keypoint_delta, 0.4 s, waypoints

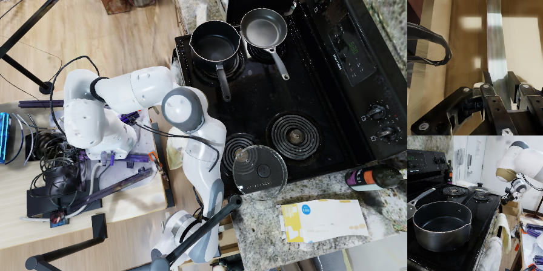R 58 1049 -103, 58 80 17, 25 3 -97, 25. Camera 961, 0 96 29, 100 0 0

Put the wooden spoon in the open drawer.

R483515490509501468495499516
